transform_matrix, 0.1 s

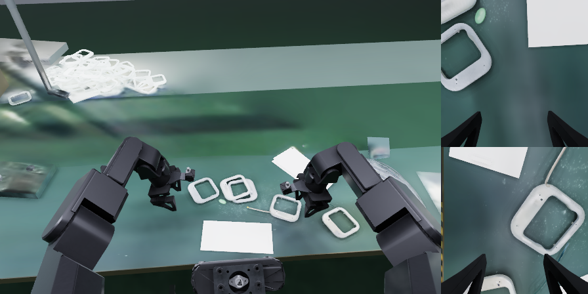R 495 -256 72, -4 19 -98, 99 16 -1, 62. L 550 128 77, -5 -34 -94, -99 17 -1, 71. Camera -46 25 858, 72 -5 -69, -7 -100 -1
right matrix: -0.157 0.987 -0.039 0.495 0.968 0.161 0.194 -0.256 0.198 -0.008 -0.980 0.072; gripper: 0.062
left matrix: -0.161 -0.986 -0.045 0.550 -0.927 0.167 -0.336 0.128 0.339 -0.012 -0.941 0.077; gripper: 0.071

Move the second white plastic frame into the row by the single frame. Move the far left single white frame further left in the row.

right matrix: -0.258 0.965 -0.041 0.501 0.956 0.262 0.135 -0.253 0.141 -0.004 -0.990 0.075; gripper: 0.056
left matrix: -0.245 -0.967 -0.064 0.556 -0.930 0.253 -0.265 0.125 0.273 -0.005 -0.962 0.077; gripper: 0.067
